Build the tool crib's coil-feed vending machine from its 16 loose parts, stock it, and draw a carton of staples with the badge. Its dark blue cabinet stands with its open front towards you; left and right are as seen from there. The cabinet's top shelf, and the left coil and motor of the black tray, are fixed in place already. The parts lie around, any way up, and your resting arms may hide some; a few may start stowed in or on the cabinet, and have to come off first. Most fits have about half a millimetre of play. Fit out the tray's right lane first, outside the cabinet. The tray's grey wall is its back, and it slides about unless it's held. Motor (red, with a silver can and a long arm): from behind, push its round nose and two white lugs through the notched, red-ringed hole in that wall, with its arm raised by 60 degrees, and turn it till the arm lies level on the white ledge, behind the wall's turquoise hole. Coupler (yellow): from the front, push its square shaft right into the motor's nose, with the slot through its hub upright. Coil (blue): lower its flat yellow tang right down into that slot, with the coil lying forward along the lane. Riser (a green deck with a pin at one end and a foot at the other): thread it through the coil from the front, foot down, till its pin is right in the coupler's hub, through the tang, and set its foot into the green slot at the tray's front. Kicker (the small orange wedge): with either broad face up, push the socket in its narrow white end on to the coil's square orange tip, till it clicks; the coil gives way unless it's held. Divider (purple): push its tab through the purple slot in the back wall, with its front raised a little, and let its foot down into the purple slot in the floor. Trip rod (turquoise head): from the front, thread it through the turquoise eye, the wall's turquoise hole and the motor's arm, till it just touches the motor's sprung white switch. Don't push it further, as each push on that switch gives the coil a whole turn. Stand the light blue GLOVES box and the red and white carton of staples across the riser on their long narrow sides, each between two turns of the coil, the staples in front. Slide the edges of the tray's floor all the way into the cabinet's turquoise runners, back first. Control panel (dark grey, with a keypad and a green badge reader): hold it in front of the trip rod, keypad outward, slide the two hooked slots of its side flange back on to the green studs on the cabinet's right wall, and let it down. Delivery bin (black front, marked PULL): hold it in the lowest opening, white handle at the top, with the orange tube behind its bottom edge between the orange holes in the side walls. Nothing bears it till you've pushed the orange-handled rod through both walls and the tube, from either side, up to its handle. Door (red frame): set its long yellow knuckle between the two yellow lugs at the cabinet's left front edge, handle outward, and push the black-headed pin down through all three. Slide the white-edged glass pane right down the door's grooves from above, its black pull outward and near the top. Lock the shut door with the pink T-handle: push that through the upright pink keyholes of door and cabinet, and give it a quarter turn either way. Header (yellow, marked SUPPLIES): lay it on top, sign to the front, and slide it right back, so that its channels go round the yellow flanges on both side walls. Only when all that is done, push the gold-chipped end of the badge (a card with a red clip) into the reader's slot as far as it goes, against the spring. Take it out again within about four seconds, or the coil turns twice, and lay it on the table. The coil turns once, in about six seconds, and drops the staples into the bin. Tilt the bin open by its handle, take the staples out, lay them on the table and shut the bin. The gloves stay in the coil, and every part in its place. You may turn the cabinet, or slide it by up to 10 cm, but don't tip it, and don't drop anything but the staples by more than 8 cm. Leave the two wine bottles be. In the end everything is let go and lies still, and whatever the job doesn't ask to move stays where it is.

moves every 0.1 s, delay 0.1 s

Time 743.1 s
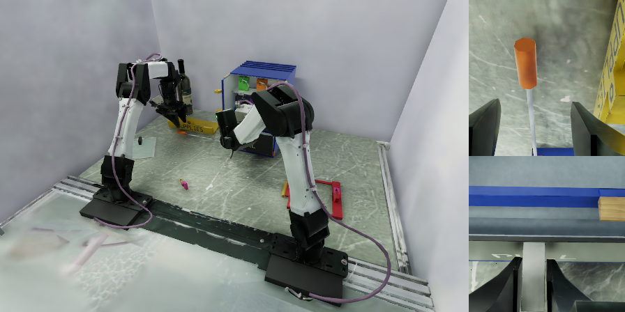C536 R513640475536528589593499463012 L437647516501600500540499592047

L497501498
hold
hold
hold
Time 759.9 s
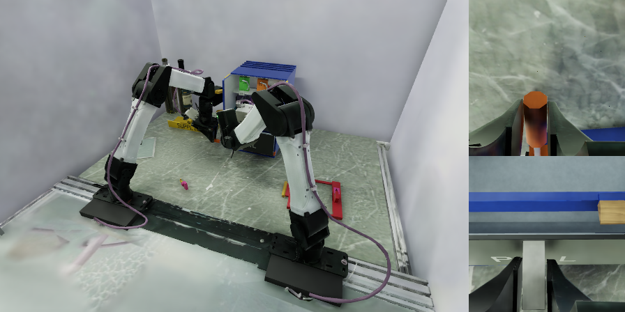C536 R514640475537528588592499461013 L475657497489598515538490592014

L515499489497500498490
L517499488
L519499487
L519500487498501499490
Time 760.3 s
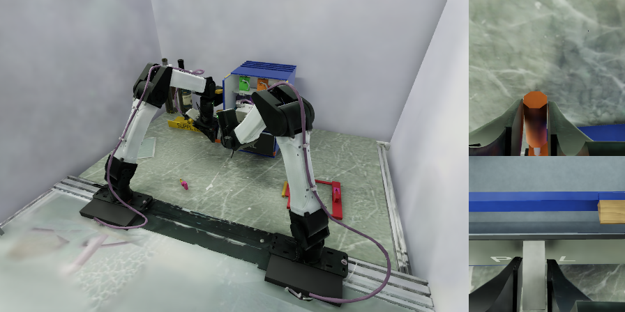C536 R514640475538528588592498461013 L476657496489598514537491592015

L522500486499503499490
L525500485499504499490
L524500486500505500490
L524500486500505500490
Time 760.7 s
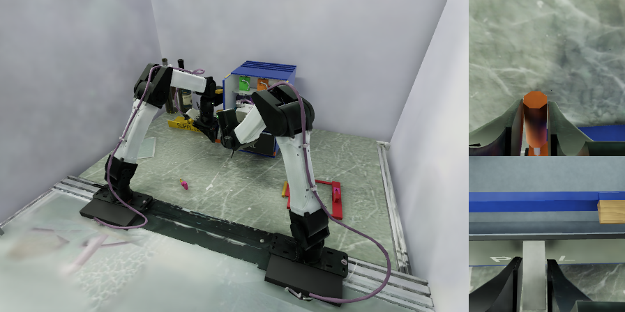C536 R514640475538527588592498461013 L476657496488598513537492593015

R498501500 L524500486501505500490
R498501500 L523500487501505500490
R498501500 L523500487501505500490
R498501500 L523500487501505500490
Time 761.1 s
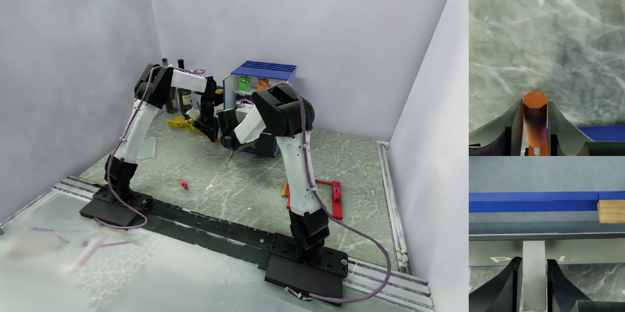C536 R515640475539527588592498460013 L476657496488599512537493593015

R497501500 L522500487501505500490
R496501501 L521500488502504500490
R495501501500497501500 L520500489502505499490
R495501501500497501500 L520500489502505499490
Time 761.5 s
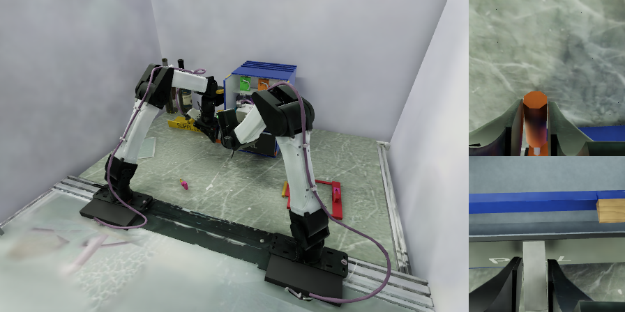C536 R515640474540527587591497459014 L477656496488599512537494593015

R494501501500497501500 L519501490502505499490
R493501502500496502500 L519500491502505499490
R493501502500496502500 L518501491502505499490
R492501502500496502500 L519500490502505499490
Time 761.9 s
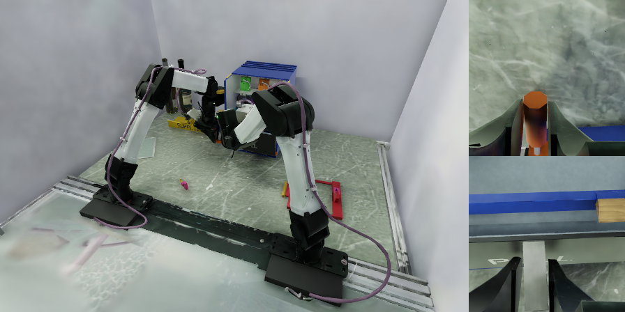C536 R516640474541527587591496458014 L477656495488599511536494593015

R492501502500496502500 L518500492502505499490
R492501502500496502500 L517501492502505500490
R491501503500495503500 L516501492502505500490
R491501503500495503500 L516501493502505499490
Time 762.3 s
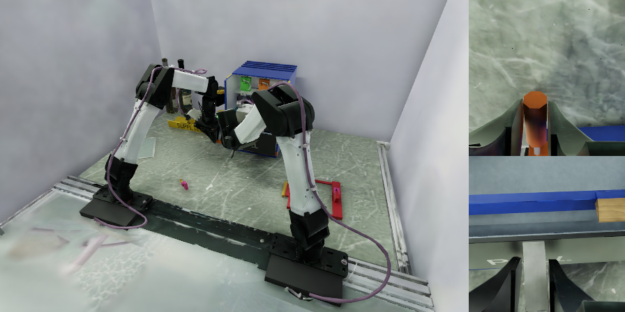C536 R516640474542527587590495458015 L477656495488599511536494593015

R490501503500495503500 L516501493502505499490
R490501503500495503500 L516501493502505499490
R490501503500495503500 L518501491502505500490
R490501503500495503500 L521501490502505500490
R490501503500495503500 L524501489502505499490
R489501503501495503500 L526502488502505499490
R488502503501494503500 L525503489502506500490
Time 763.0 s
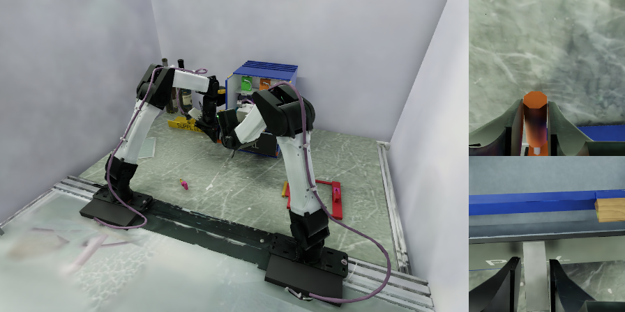C536 R517640474543527586590495457016 L478656494487599511536494593015

R487502504501494504500 L526503488502506500490
R486502504501493504500 L528504487502506501490
R485503504500493504500 L525506487502506501490
R484504504500493504500 L500500500500500500490
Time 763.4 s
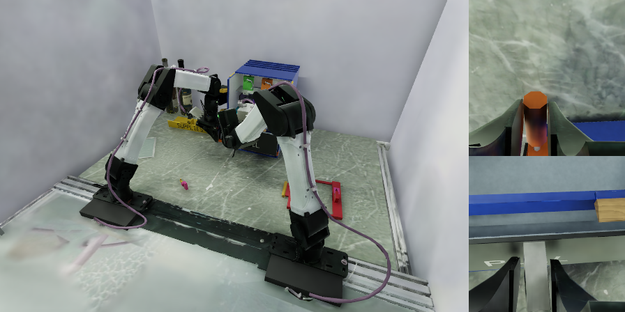C536 R518639474544526586589495456017 L480655494487599511536494593015

R484504504500492504500 L500500500
R483504504500492504500 L498501499
R483504504500492504500 L499501500
R483504504500492504500 L498501500
R483504504500492504500 L497501500
R483504504500492504500 L496501501
R483504504500492504500 L495501501
R483504504500492504500 L494501501
R483504504500492504500 L493501501
R483504504500492504500 L492501501
R483504504500492504500 L490501501
R483504504500492504500 L490501501
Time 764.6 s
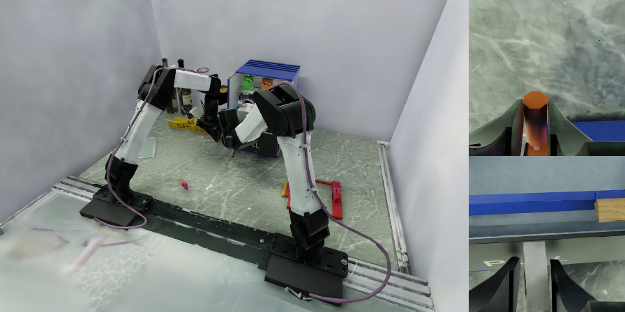C536 R518639474544526586589495456017 L480655494487599511536494593014

R483504504500492504500 L489501501
R483503504501493504500 L489500502
R483503504501493504500 L489499503
R483503504501493504500 L489499503
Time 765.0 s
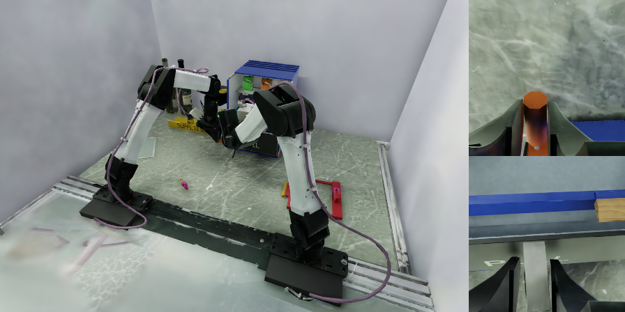C536 R518639474544527586589494456017 L480655494488599510536494593014

R483503504501493504500 L489498503
R486502506497493505500 L489498503
R489501508494494506500 L489498504
R491500510491495507500 L490497503
R493498512490496508500 L490494504502501502490
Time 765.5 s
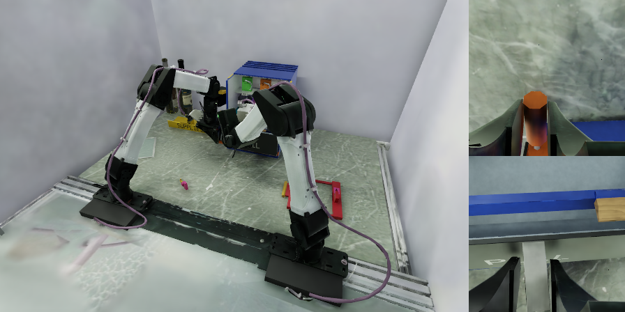C536 R518640473544530585590492456017 L480656494490599509535495594014

R494496512492496509500 L490493504502501503490
R496495513492497509500 L491493503502501503490
R497494514493498510500 L491493503502501503490
R498494514494498509500 L491493503502501503490
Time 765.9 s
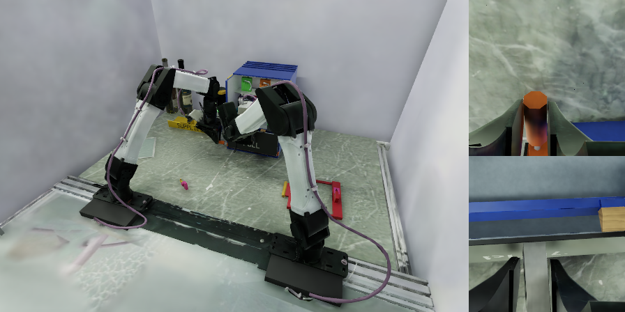C536 R518640474543540581590489458017 L480657494490599509535495593014

R498493514498499508500 L492493503502501503490
R498493513502500507500 L492493503502501503490
R497493513504500506500 L492494503
R497493513505500505500 L492494502
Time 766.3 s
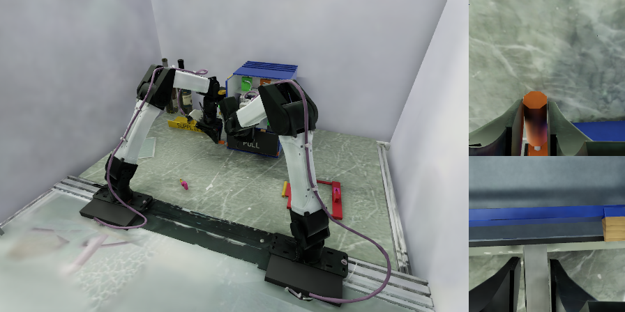C536 R518641474541547578591489460016 L480657494490599510536495593014

R497493513505500505500 L493494502
R498493513505501505500 L493494502
R498493513505501505500 L493494502
R498493513505501505500 L493494502
R498494510504500504514 L493494502
R499496507503500503512 L493494502
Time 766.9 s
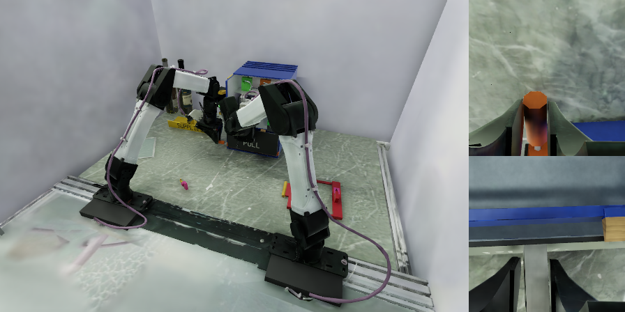C536 R518641474540548578591489460017 L480657494490599510536495593014

R499497504502501502509 L493494502
R505497501502503499500 L493494503
R506497502502503499500 L493494503
R506497502502503499500 L493494503
R506497502502503499500 L493494503
R506497502502503499500 L493495502
R506497501502503499500 L493494503
R506497502502503499500 L493494503
R505497501502503499500 L494494502
R505498501502503499500 L494494502
R505498501502503499500 L493494503
R504498501502502499500 L494494503
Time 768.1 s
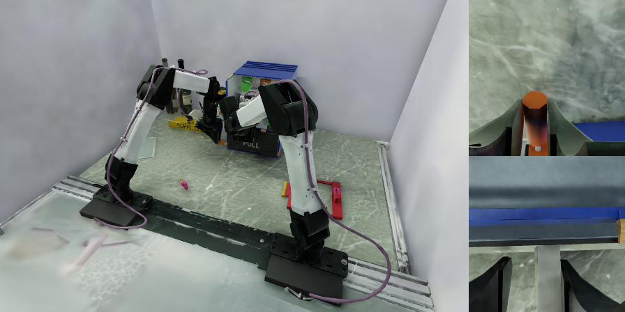C536 R517641475537549579592491462029 L479657494490599510537495593014

R504498501 L494494503
R504498501 L494495503
R503499501 L494495503
R503500500 L494495503
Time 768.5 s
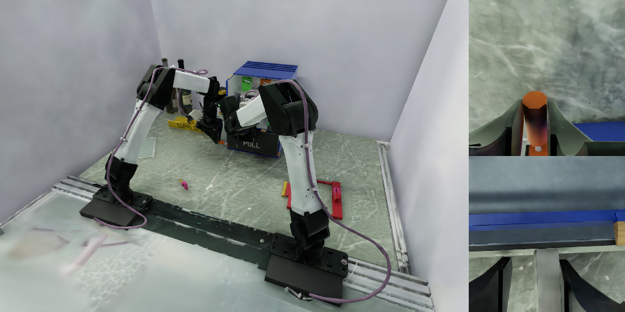C536 R517640475538548579592492461028 L479656493489599510537495593014

R502501500 L494495503
R502501499 L494495503
R502502499 L494495503
R501502499 L494495503
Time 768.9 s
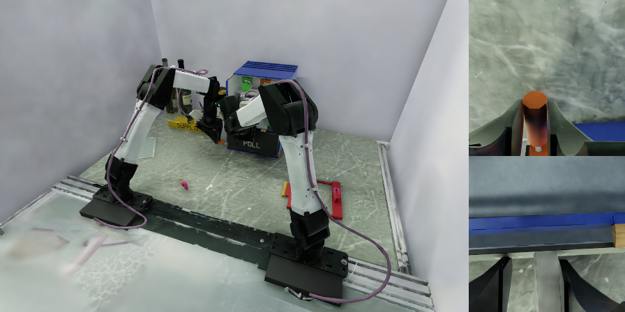C536 R517640476539547579591492460028 L479656493489599510537495593014

R501502499 L494495503
R501502499 L494495503
R501502499 L494495503
R501502499 L494495503
R501502499 L494495503
R501502499 L494495503
R501502499 L494495503
R501502499 L492497503501499501514
R500502499 L491499502500500501512
R500502499 L491499503500500501511
L501505505499496496500
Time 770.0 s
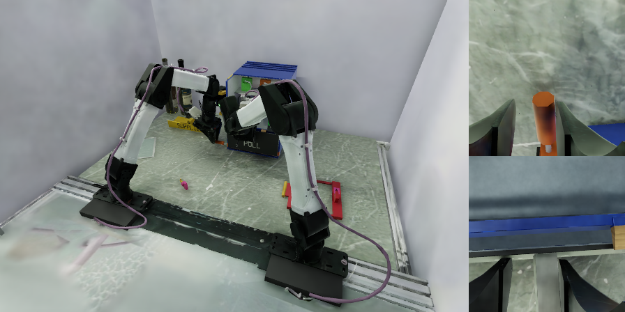C536 R518640476539546579591492460028 L476653492484598513542495591026

R499502499 L506519507497493494500
R499502499 L503527511495490493500
R499502499 L505528512495490492500
R499501499 L505528512495490492500
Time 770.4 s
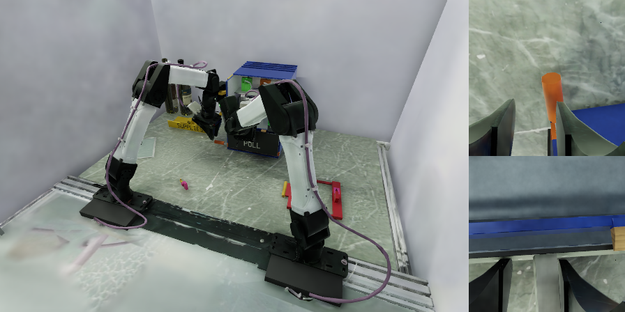C536 R518640476539546579591492460028 L476649491483597516546493588026

R499502499 L505527511495490492500
R500502499 L505526509495491493500
R500501499 L503523508495492494500
R500501499 L502518505496495496500
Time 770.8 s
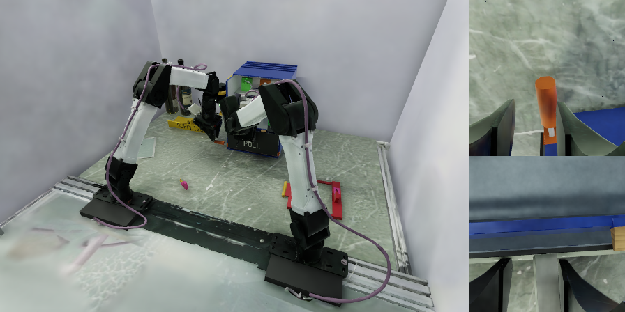C536 R518640476539546579591492460028 L477651492486598515542492590026

L499517501496497499500
L499509499
L504493499
L505486501503501498500
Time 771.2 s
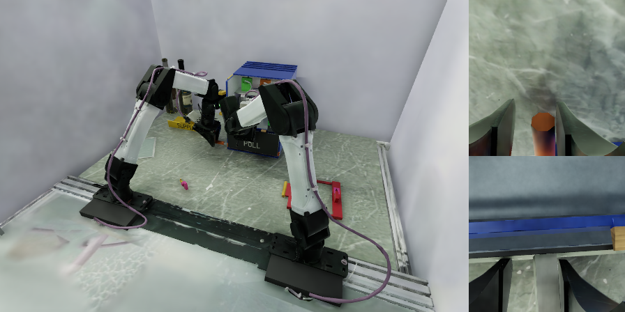C536 R518640476539547579591491460028 L476659493486599508537498593026

L505487501503501499500
L504487502503501499500
L503487502503501499500
L503487503503501499500
L503488503503501499500
